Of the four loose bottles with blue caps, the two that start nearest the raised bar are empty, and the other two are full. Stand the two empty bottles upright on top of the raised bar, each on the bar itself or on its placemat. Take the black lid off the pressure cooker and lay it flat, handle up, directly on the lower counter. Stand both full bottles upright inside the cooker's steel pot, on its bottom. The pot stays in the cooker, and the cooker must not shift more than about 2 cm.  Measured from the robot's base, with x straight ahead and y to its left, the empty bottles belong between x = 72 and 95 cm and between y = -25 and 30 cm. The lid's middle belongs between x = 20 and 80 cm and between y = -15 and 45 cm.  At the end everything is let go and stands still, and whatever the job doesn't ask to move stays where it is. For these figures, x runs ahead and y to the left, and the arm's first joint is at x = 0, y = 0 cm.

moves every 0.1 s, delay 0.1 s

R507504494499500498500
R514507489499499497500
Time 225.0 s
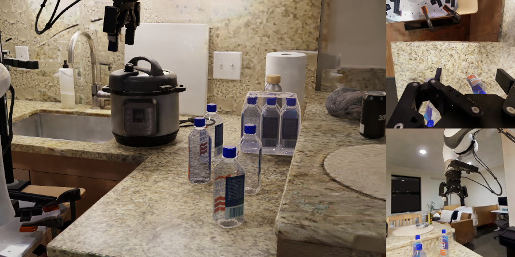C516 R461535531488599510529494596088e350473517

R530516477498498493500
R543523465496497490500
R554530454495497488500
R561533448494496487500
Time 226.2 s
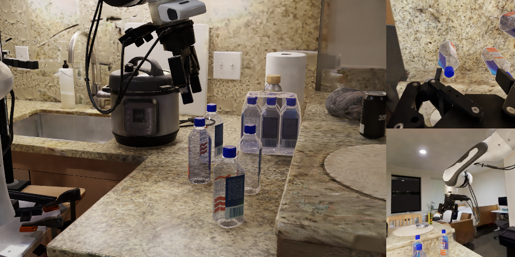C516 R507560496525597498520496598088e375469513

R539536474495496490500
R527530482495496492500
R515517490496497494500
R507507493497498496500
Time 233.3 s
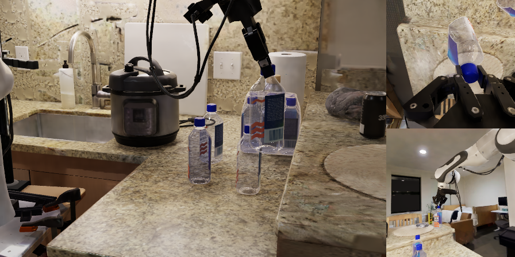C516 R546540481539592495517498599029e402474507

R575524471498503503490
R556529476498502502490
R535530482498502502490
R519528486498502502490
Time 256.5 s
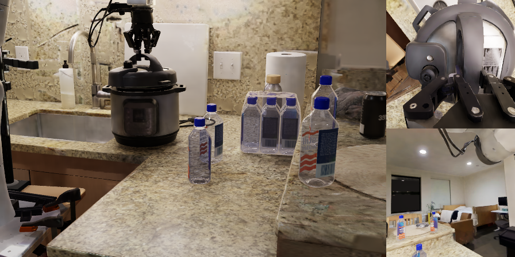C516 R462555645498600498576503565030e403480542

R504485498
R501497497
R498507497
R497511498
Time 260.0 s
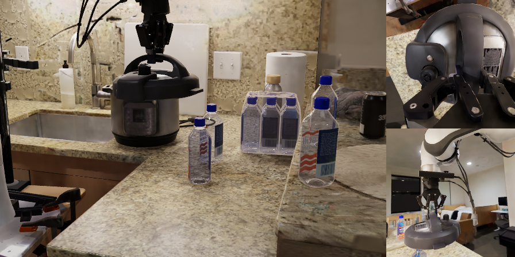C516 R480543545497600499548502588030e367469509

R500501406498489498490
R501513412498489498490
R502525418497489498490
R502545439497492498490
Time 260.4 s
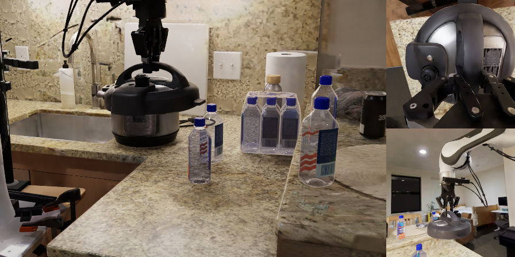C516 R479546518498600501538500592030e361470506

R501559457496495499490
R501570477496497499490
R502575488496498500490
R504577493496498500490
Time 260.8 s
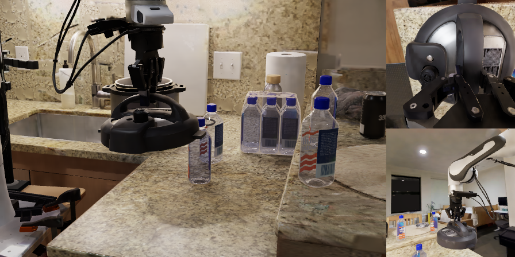C516 R479564506499600501535499594030e362470505

R505577493496498500490
R505573492496499500490
R505570492497499500490
R506555492497499500490
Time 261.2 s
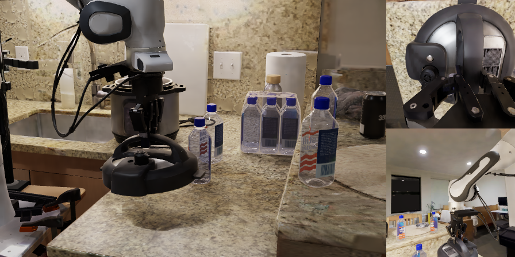C516 R478588506500600500534500594030e370469506

R506542493
R507529494
R507521495
R507512496
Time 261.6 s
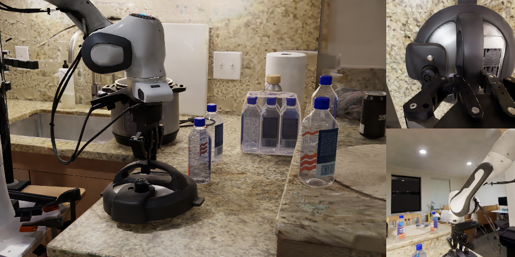C516 R478602505500600498534502594030e380469507

R505506496
R504504497
R503503497
R503503497
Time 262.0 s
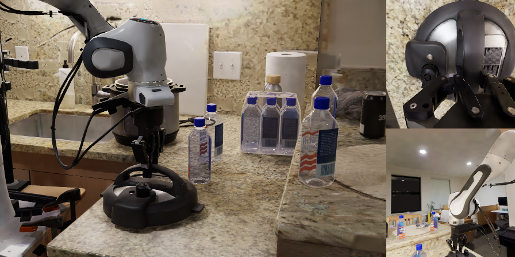C516 R479603505500600498534502594030e382469508

R503503497
R503503497
R503502497
R502502497
R502502498
R501502499
R500502500
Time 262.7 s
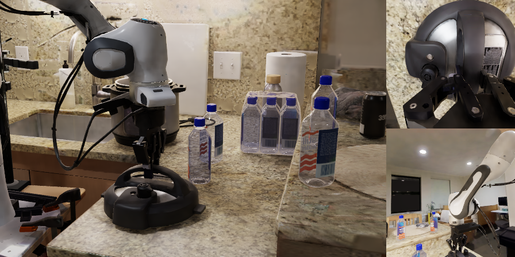C516 R480603504500600498533502594030e383469508

R499502500
R498502501
R498502501
R498502501
R498502501
R498502501
R498502501
R498502501500500501536
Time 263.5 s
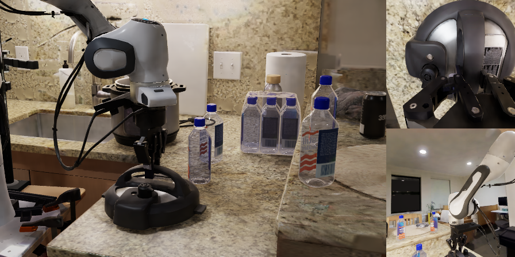C516 R480603504500600498533502594030e383469508

R498501501500500501536
R498491501500500501536
R499478501500500501528
R500452501500500500519
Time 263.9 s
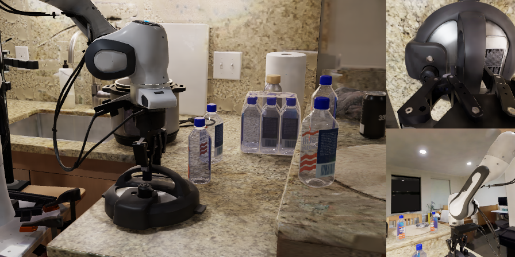C516 R480604504499600497533503594050e383469508

R499430501500500499511
R500413507
R501406513
R503419521500498497500
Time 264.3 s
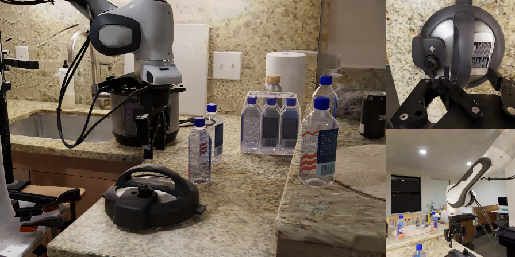C516 R482592505498600498532503595065e378469507

R505435528500496497500
R512454545500489497505
R519466561501484496505
R527479576501479496507
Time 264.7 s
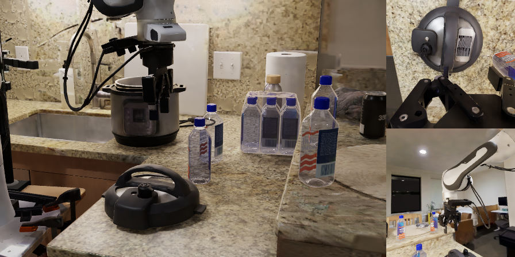C516 R485571512501600498527502596067e369469507

R532488583502477496500
R537495586502476496506
R541499586502477495500
R544500586502477495505
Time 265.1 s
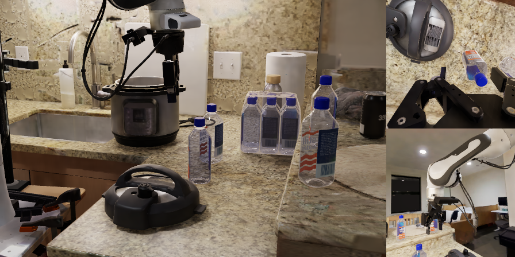C516 R493566539506600499502500600076e377469511

R545499587502477495500
R545499587502477495505
R546499588502477494500
R543507579502478494506
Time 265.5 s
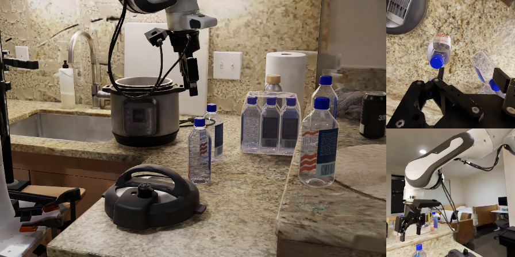C516 R504568565511599503479500598082e391471518

R541515570502478494500
R532519547501481495505
R525519529501485496500
R516509513501490496500
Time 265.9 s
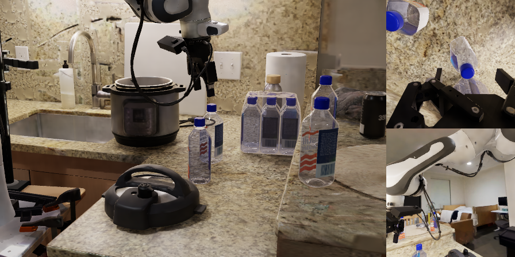C516 R514575584513599507459499591087e403475525

R510499506501494497500
R506491503501497497500
R504487502501499497500
R503488502501499497500
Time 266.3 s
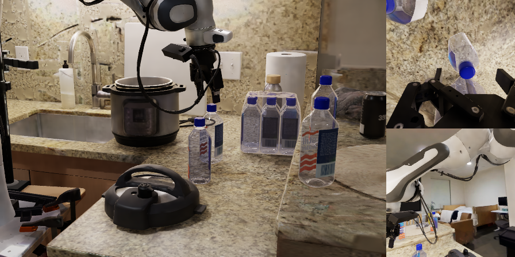C516 R516579586513599508453499589088e408477527

R502489501
R501491501
R499492500
R498495499
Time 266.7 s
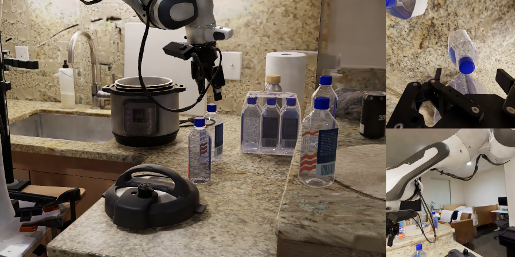C516 R518577587515599508453500588088e407477526

R498497499
R497500498
R497502498
R497502497
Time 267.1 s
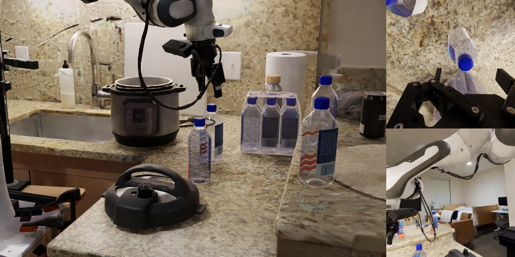C516 R518575587516598509453500588088e407476526

R498502498
R499501498
hold
hold
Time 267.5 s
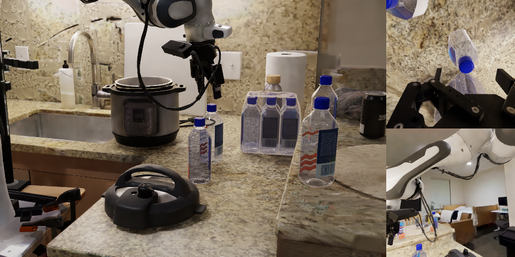C516 R517576587516598508453500588088e406476526

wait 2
R502510502
R503520504
R505528505
R507533506
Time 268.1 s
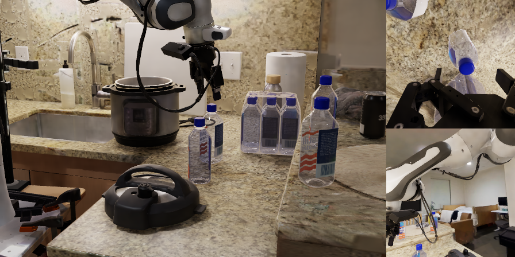C516 R517578587516598509453500588088e407476526

R507526505500500501460
R507517504499500500460
R506508504499500500460
R505504503500500500460
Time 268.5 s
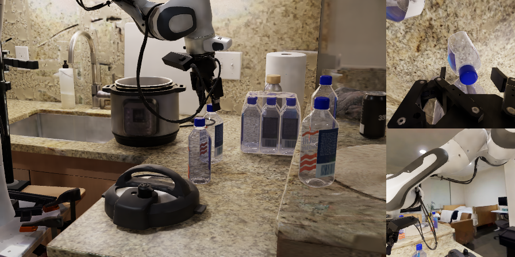C516 R517584587515598509453500588075e409478527

R505502503500500500460
R505502502499500500460
R505503502499500500460
R505502502499500500460
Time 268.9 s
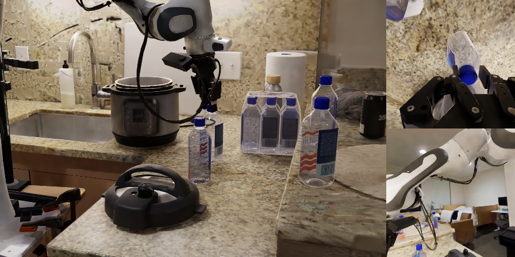C516 R517584588516598509452500588035e409478528

R505502502499500500469
R504502501499500500471
R503494501499500500471
R501487500499501500471
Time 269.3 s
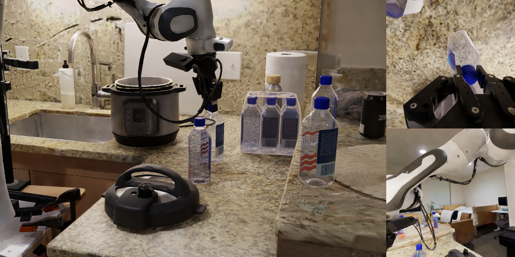C516 R518585588516598509452500588029e410478528

R500480500
R499472500
R499472500
R498475500
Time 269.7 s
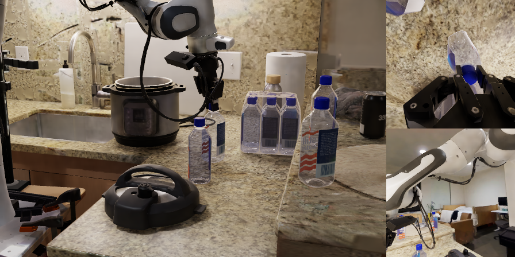C516 R519583588515598508452500588029e411479528

R497480499
R495483498
R495483498
R495483498
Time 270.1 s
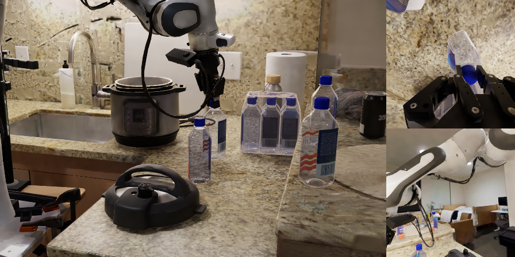C516 R520582589515598508452500588029e411479528

R495484498
R495487498
R496493498
R498499498
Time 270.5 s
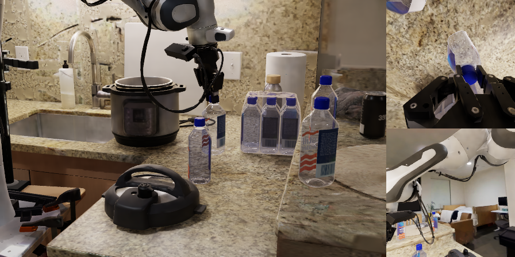C516 R519577589516598508453500588029e409478527

R499503498
R499505498
R499504499
R501503499
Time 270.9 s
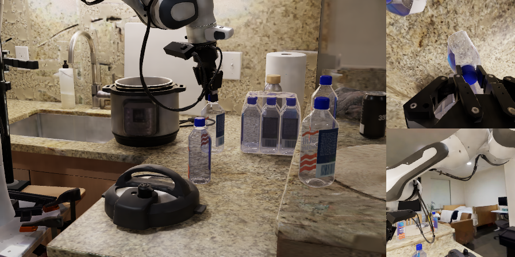C516 R518577588516598508453501588029e408477527

hold
R502500500
R502500501
R502500501
R502500502
R502500501
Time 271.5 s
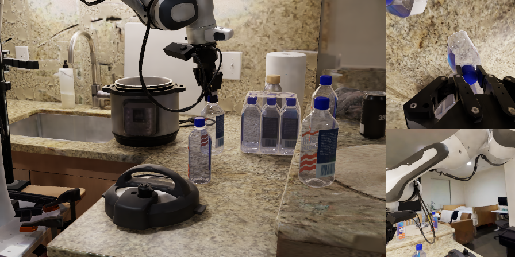C516 R518578588515599508453501588029e408477527

hold
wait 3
R500490500500499500490
R500479500
R500456500500497500490
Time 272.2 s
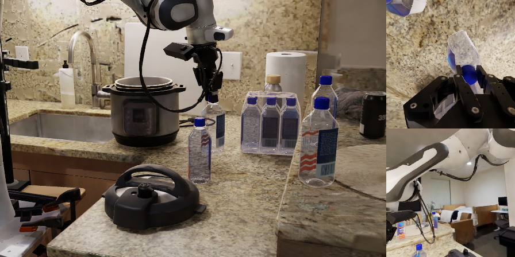C516 R518577588516598508453501588029e408477527

R499436500500496501490
R497417501500494502490
R495406502500493502490
R486407514500493502490
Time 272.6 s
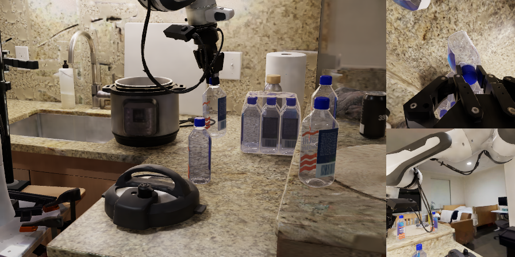C516 R519561588517598508451501587029e404475525

R478413525501492502490
R466428542501492503490
R458441553501492503490
R451455562500493503490
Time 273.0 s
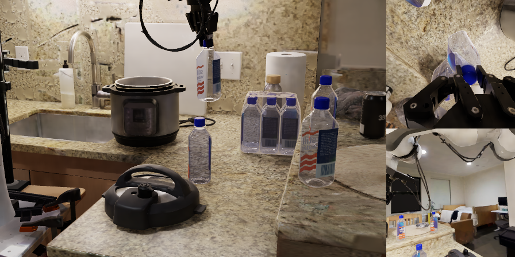C516 R513535595518598509446502584029e399473525

R448463567500494503490
R446471568500495503490
R447477567499495503490
R448485567499495502490
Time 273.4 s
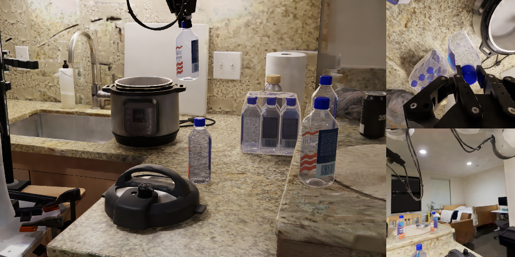C516 R496524615516598511440501580029e397473527

R449491568499496502490
R450497569499496502490
R450499569499496503490
R458509561499496503490
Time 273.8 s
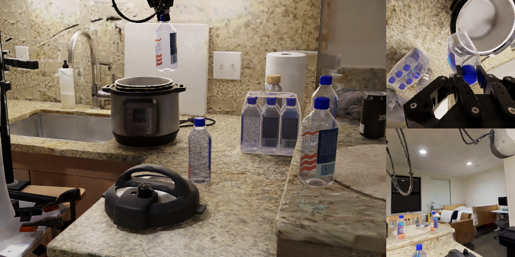C516 R481521632516598512437501578029e396474531

R466517552499497503490
R481532535499498502490
R492542523
R501550514
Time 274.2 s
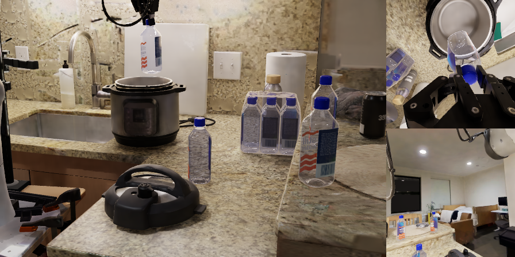C516 R467527648514598512434501575029e397476537

R502555507
R501556504
R501555501
R502554499
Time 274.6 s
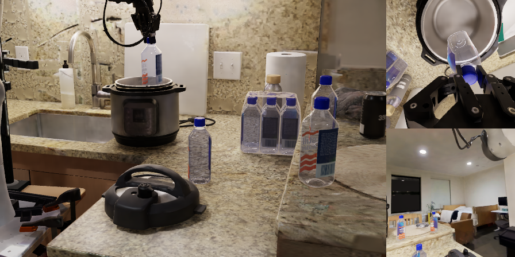C516 R468543652514598512433500574029e399477539

R502553498
R502545498
R502537499
R502527499
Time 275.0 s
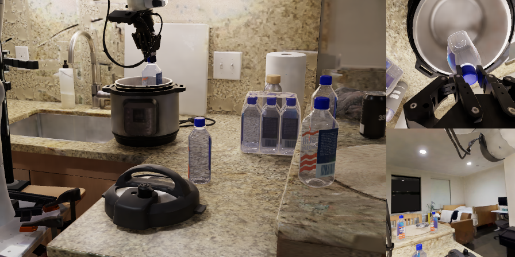C516 R468558651514598512433500574029e400478539

R502522500
R502513500
R502507500
R503503500
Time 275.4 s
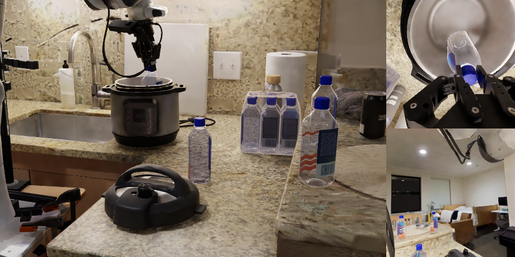C516 R467564651514598512433500574029e401478540

R503501500
R503501500
R502501500
hold
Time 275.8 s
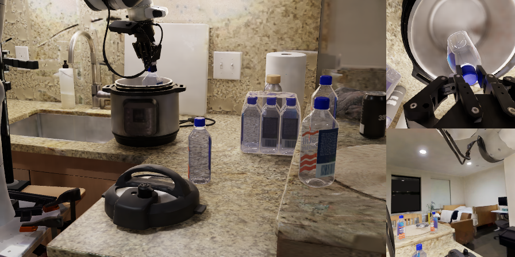C516 R468565651514598512433500575029e401478540

hold
R498501502
R498501502
R499501502
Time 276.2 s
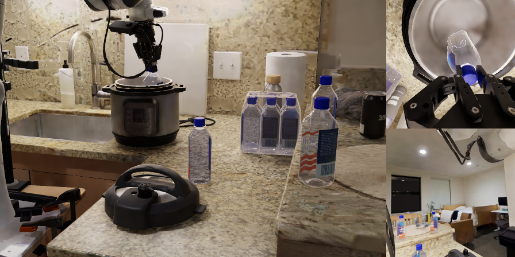C516 R468565651514598512434500575029e401478540

R499501501
hold
hold
R500500500500500501537
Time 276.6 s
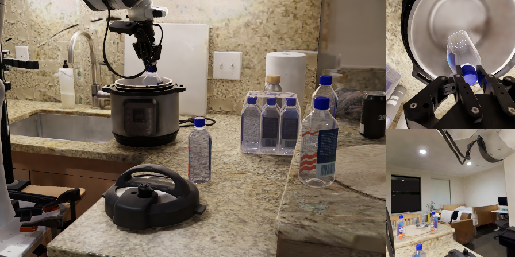C516 R468565651514598512434500575029e401478540

R500500500500500501537
R498490499500500501537
R496481497499500501529
R495472486499500501521
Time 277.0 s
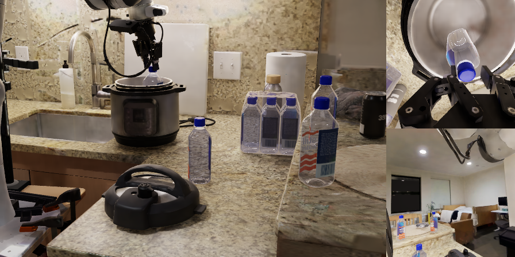C516 R469563652515598513434500575049e400478540

R495466476498501502512
R502476455498503503506
R510489438498505503500
R519504420498507503505
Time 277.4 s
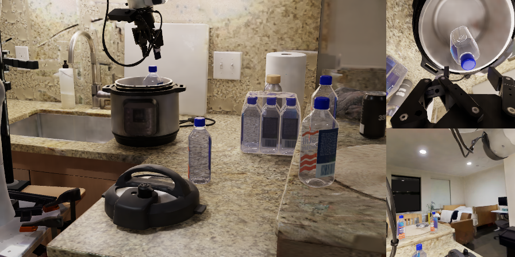C516 R469554650516598513435500576066e398476537

R523515407498508503500
R523519402499508503505
R522520401500508502500
R521519402500508501500
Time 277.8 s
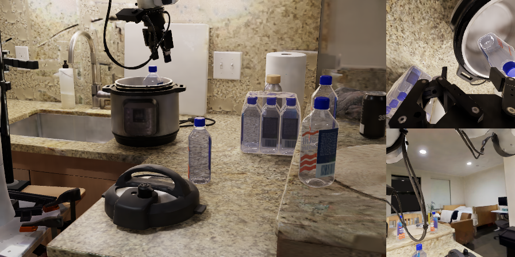C516 R481555624516598510445501583073e392472528

R519519404500507501500
R519519406500507501505
R519519407501507501505
R520519409501508501506
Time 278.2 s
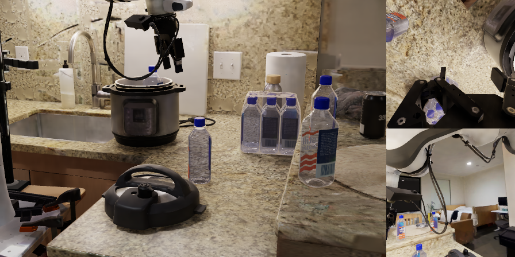C516 R490558600516598507452501588075e387470521

R520519410501508501500
R521519411501507501500
R521520413502507501500
R519527423502507501505
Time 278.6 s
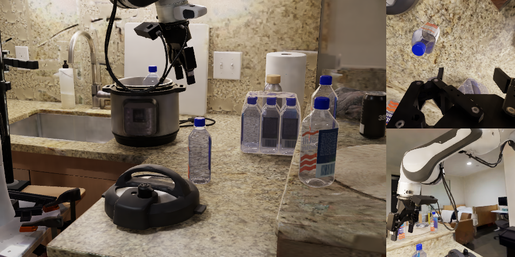C516 R501563569517598505463502593082e384469516

R518534434502507501505
R511537458501505501505
R506538478501504501500
R501529493
